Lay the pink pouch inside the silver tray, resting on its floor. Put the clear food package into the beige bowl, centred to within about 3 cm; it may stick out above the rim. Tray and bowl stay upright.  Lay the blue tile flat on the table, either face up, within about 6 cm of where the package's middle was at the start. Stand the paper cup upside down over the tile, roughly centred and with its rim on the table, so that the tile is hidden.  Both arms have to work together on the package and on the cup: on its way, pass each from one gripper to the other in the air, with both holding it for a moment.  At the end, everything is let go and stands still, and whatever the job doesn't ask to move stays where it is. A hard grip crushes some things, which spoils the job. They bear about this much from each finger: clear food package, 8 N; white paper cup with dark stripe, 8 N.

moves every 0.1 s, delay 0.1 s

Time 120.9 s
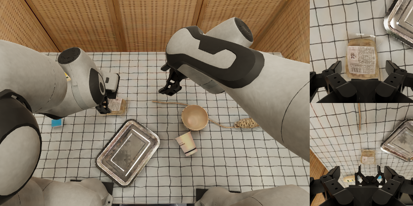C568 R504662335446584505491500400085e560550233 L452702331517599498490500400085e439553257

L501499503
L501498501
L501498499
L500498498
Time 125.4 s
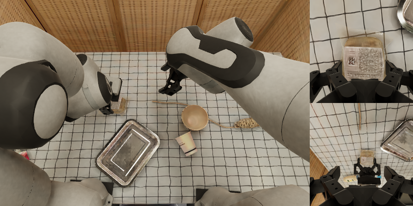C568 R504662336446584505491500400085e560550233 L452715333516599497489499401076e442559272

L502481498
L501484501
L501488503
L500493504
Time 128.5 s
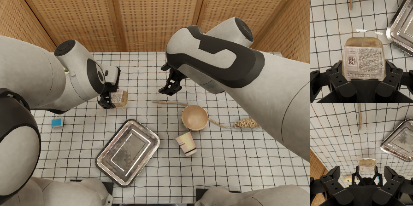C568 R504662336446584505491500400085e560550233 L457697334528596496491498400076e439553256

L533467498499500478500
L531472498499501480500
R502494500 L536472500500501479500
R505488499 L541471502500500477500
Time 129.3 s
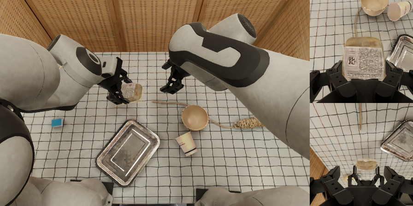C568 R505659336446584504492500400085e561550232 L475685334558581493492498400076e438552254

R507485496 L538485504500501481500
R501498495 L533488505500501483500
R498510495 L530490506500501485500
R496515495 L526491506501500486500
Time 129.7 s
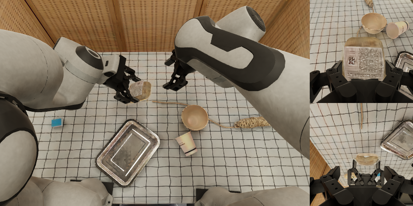C568 R507655336446584505492501400085e562550229 L484682334570571492491497400076e439553256

R495517496 L523491506501500488500
R494514498 L519491505501500490500
R493513500 L518490505502500490500
R492512501 L518490505502500490500
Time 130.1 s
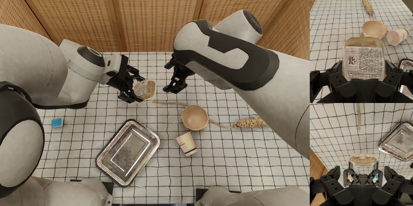C568 R507658335447584503492498400085e561550230 L488682335575566491491497400076e440553259

R491512501 L518490504502500490500
R490513501 L518490504502501490500
R491511501 L517490504502501491500
R492509501 L514491504502500492500
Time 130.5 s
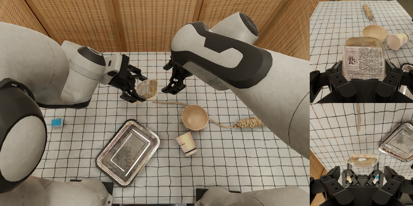C568 R506660335447585503492498400085e561550232 L491681335578562491491497400076e440554260

R494507501 L512492504502500494500
R495505501502502502500 L511492504502500494500
R495504501502502502500 L510491504503500494500
R495504501 L510491504503500494500
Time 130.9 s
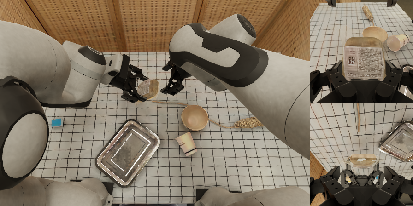C568 R505661335446584503492498400085e560550233 L492681335579561491491497400076e440554261

R497504500 L508493503502500496500
R498503499 L505496502
L502498501
hold
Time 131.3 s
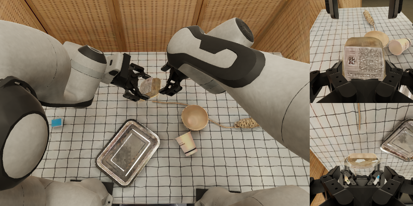C568 R504662335446584505491500400085e560550233 L494679336581558492491499400076e440554261

hold
hold
hold
hold
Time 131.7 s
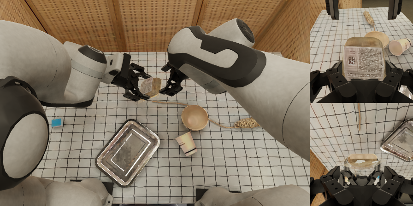C568 R505662335445584505491500400085e560550233 L494679336581558492491499400076e440554261

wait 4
R496507500
R492516501501499502500
R486525502
R483534502
R483535502
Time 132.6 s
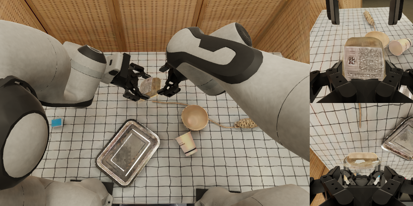C568 R502665335443582506491501400085e559550235 L494679336581558492491499400076e440554261

R483533503
R486525504
R488517506
R492509508
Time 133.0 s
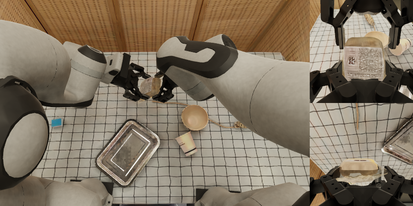C568 R498674334444583505491500400085e556551242 L494679336581558492491499400076e440554261

R494504507
R496502507
R496501506
R496501506
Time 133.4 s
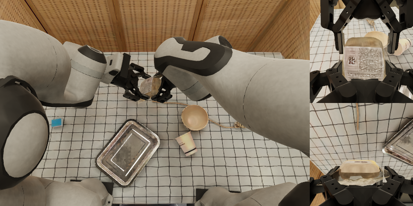C568 R497676335444583505491500400085e555552243 L494679336581558492491499400076e440554261

R497501506
R497501506500500500483
R498502504500500500483
R499502503500500500486
hold
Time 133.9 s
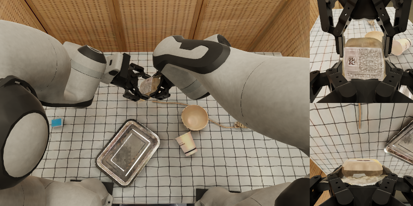C568 R496675336444583505491501400069e554552244 L494679336581558492491499400076e440554261

hold
L502499499
hold
hold
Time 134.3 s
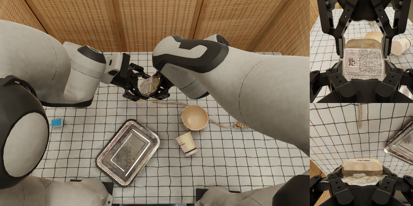C568 R496676336444583505492500400068e554552245 L494679336581558492491499400076e440554261

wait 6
L500499500500500500509
L500500500500500500509
L500500500500500500508
hold
L497500501
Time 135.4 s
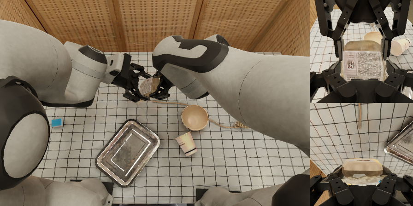C568 R496676336444583505492500400068e554552245 L495679336581558492490499400085e440554261

L497500501
L497500501
L497500501
L497500501
L497500501
L490492501
L484484501
L471479500500500501500
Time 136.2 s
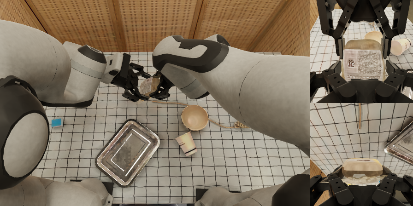C568 R496676336444583505492500400068e554552245 L494679336581558492491499400085e440554260

L460476498500500503500
L461479496499499503500
R505499497500499500500 L458486492498498505477
R510500495500498500500 L457495488498497507477
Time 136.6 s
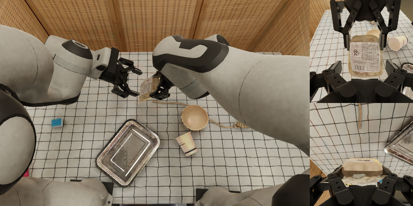C568 R496676336444583505492500400068e554552245 L483673338580559494492501400084e437553256

R515500494500497500500 L454502485497497509479
R514500492499497500500 L464503486497497508493
R522501487498494500500 L462505487498497508500
R530502482498492499500 L460507487498496509500
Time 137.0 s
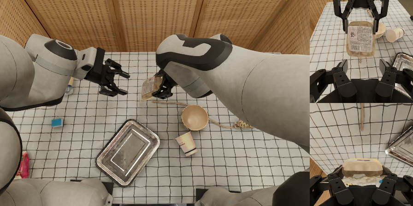C568 R499676337444582505493502400068e555552245 L471673337577564496495500400062e434552252

R537503478498490499500 L455510487498496511500
R533502479498492499500 L462508489498496510500
R535502477498491499500 L462509488499496510500
R537502476499490498500 L460510488499496510500
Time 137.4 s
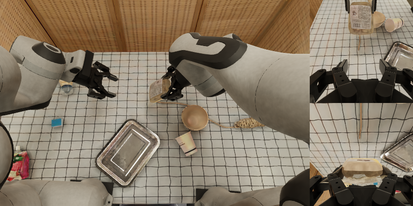C568 R507677335443582501500501400068e557552244 L459676335572569497498498400062e433551250

R540503474499488498500 L456511487499496511500
R534502477498490499500 L463509488499496509500
R535503476498490499500 L462509487499496509500
R537503476498490499500 L460510486499496510500
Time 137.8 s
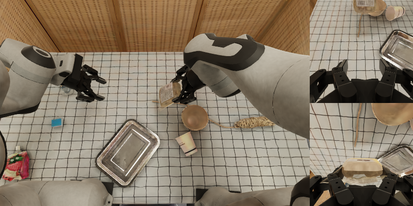C568 R517678332444583497508502400068e559551242 L447679333567574500501498400062e431551249

R541505474498489498500 L456512484499496511500
R534504477498491499500 L464509486499496510500
R535504476498491499500 L463509484499496510500
R535505476498490499500 L462510483499496510500
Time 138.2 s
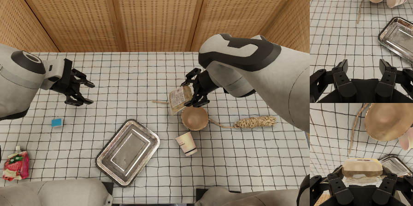C568 R528679328445583492517502401068e562551242 L435682330561579501505498400062e430551247

R539507474498489498500 L458511482499495511500
R533506477498490499500 L465509484499496509500
R530507478498491499500 L465509482499496509500
R527509479497492499500 L463510481499496510500
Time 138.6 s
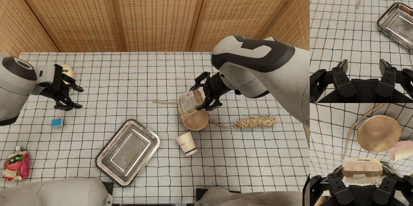C568 R538681324446583488525502403068e563551242 L424685327554584503509498400062e429551246

R528512479497492498500 L459512479499496511500
R523511481497493499500 L467509481499496509500
R518513484497495499500 L467510480499496509500
R514515486497496499500 L465511479499496510500
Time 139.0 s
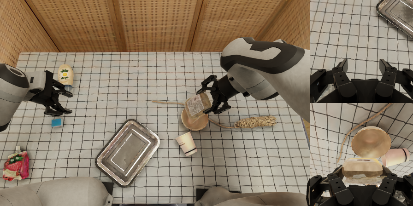C568 R545682322447584486530503405068e564551242 L413689322547588504512498401062e428551246

R512518487496496498500 L461514478499496511500
R510517488496496498500 L468511481499496509500
R509514489496497498500 L470513481499497508500
R508511491497497498500 L473515483499498508500
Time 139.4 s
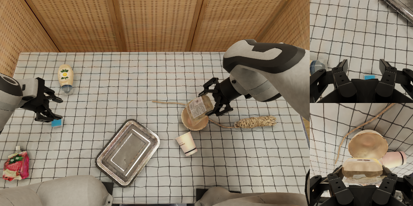C568 R546685320447583484532503405068e565551243 L403692317540591506517499401062e427551245

R507509492497498498500 L474517484499498508500
R507507493497498498500 L476518485499499507500
R507507493497498498500 L479518487498500506500
R505506494497499498500 L483516489498501505500
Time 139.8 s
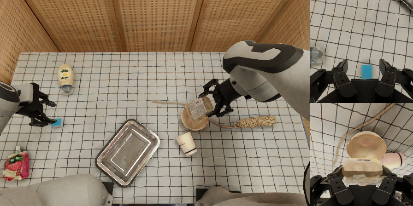C568 R547686319447583483533502406068e565552244 L396694314535593508521501402062e426551245

R503505495 L486516491498502505500
R501502497 L488517492498502504500
L489517493498503504500
R498499500 L490518493498502503500
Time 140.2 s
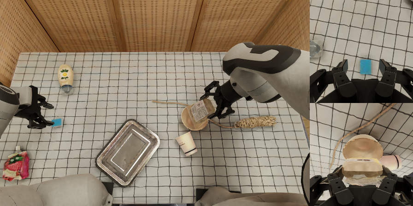C568 R549688318449584481534500406068e565552245 L393697312533594508522501402062e425552246

R498498500 L490518493499502503500
R498498500 L490518494499502502500
R498498501 L491515496
R498498501 L493513497
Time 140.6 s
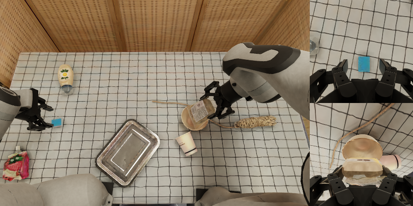C568 R549688318449584481533499406068e565552245 L392699311531595507520500402062e425552249

R499498501 L494510499
R499498501 L494508501
R499498501 L495507501
R499498501 L495507501
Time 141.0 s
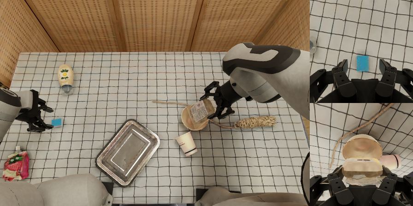C568 R549688318449584481533499406068e565552245 L392700310531595506520500402062e424552250

R499498501 L495507501
R499498501 L496506501
L498504501
L499502501
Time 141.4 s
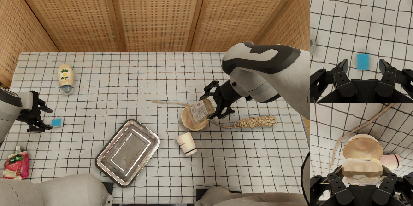C568 R548687318449584481533499406068e564552245 L390702310531595506520500402062e424553252

hold
L501498501
L502498501
L502498501
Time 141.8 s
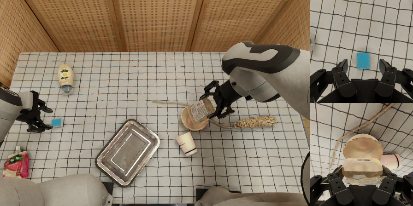C568 R548687318449584481533499406068e564552245 L390703310530595506519500402062e423553253

L502498500
L501498500
L501498500
L501498500
L501498500
R500503499499500504500 L502504499
R499505499498500507500 L503511499
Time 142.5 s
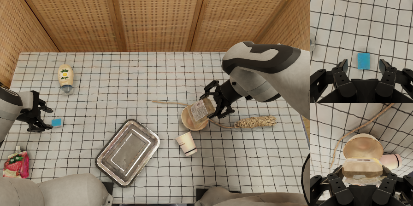C568 R548687318449584481533499406068e565552245 L390703310531595506519500402062e423553253

R498510500497500514500 L503519498
R498516503496500520500 L502527496499502501500
R499522507495500523500 L500530495497502501500
R502527510494501523500 L499531495497502501500
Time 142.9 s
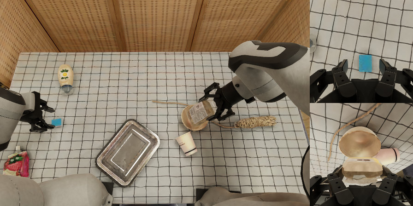C568 R547686315439576477534499406068e565553248 L391705311531595509520502402062e423554256

R503529512494501522500 L498526497497502501500
R502529512495501521500 L497521499
R501526512496501519500 L496515501
R500524512497501518500 L496510501
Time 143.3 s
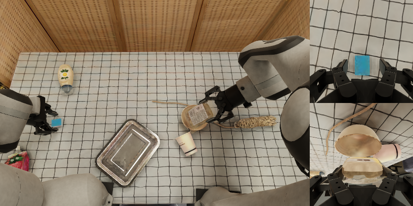C568 R547691315425560472534499406068e566558263 L392711310530595507520500402062e422556262

R499523513498502516500 L496507501
R499523513499502514500 L496505501
R498523512501502510500 L497505501499501500460
R498524511502502507500 L497505501499501500460
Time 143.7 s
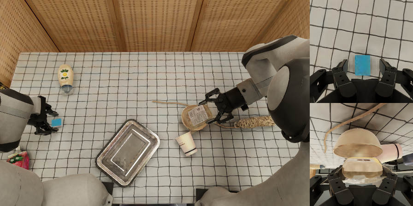C568 R548695315419549469534498406068e568564274 L392712310530595506519500402061e421557264

R497519511502502506500 L497505500499501500460
R496513510502502505500 L498504500499501500460
R497510510503503504500 L499503500500500500470
R497508510503503504500 L500501499500500500472
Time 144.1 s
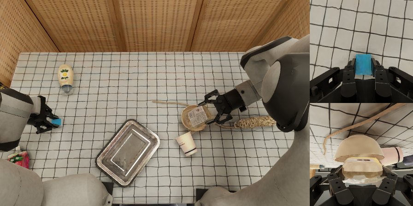C568 R548698315418547468535498406068e568567278 L391713310530595506519500402028e421557265

R497508509503503504517 L500491498499500500472
R497508509503503504517 L501482498499500500472
R498509507502502503515 L505467501499502500490
R500508504 L510453503500503500490
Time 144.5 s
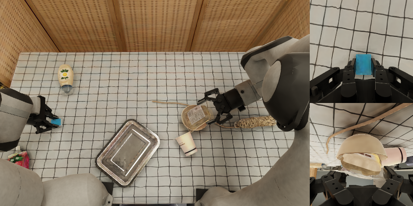C568 R547698317416546471533501406084e569568279 L390712310529595505518500402028e421557264

R500506502 L514453504
R506498503 L526454509502504498490
R511490505 L538459509501506498490
R511487505 L537470504499506499490
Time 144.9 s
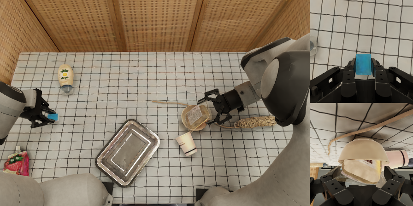C568 R547700318415545472533502405085e570570281 L391703314529595504513501401028e423554256

R518481505 L543479507499507499490
R524475503 L547486509499508500490
R528471502 L549489510498509500490
R527466500498498498500 L553491510498509500490
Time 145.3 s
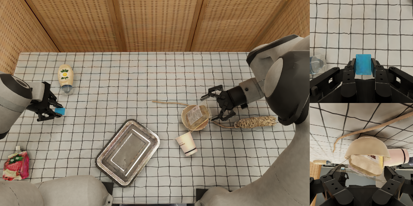C568 R551697321414543473531504405085e571570281 L401699319530595502505501400028e427552252

R524462499498499497500 L554492510499509500490
R520459498498499497500 L553493510499509500490
R514466496498498496500 L540493506499505500490
R510471494498498496500 L540494505500505500490
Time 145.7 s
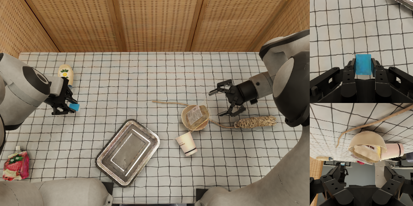C568 R558689324413543474531505405085e573568278 L415699324530595498493500400028e429552253

R507476493498498496500 L541495505500505500490
R506477492497498496500 L547495506500506500490
R506482491497498497500 L538496504500505500490
R505485491497498497500 L540497503500505501490
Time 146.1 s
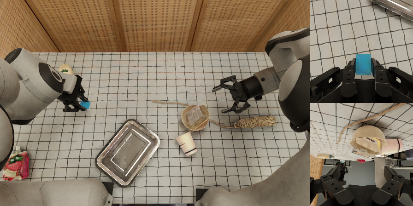C568 R559684325414543474531505405085e574566275 L426699326531595495484500401028e432552254

R505489490497499497500 L541498503500505501490
R504491490497499496500 L545499503500506501490
R504491490497499496500 L537499501500504501490
R503491490497498496500 L534503501500504501490
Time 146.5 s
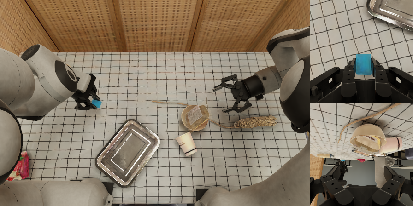C568 R560683325414543473531504405085e574565275 L438698327531595493476500403028e434552255

R502491492498499497500 L528506501499503501490
R500493494 L526508501499503502490
R498496495 L523508501499502502490
R497500495 L521507502500502502490
